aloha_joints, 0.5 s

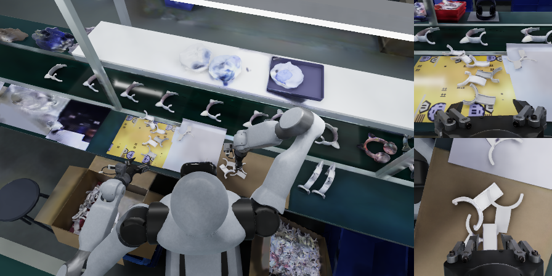R joints -118 -62 50 110 71 -27 -24, 381 -216 38, 1 0 -100, 100 -5 1, 41. L joints 105 -44 -56 -128 -48 35 4, 413 315 119, 78 -25 -58, -29 -96 2, 90. Camera -168 -9 1271, 52 -3 -85, -5 -100 0
[1.826, -0.769, -0.981, -2.235, -0.840, 0.617, 0.067, 1.00, -2.061, -1.086, 0.867, 1.922, 1.240, -0.479, -0.419, 0.46]

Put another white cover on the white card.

[1.826, -0.769, -0.981, -2.235, -0.840, 0.617, 0.067, 1.00, -2.080, -1.139, 0.826, 1.904, 1.282, -0.423, -0.387, 0.17]
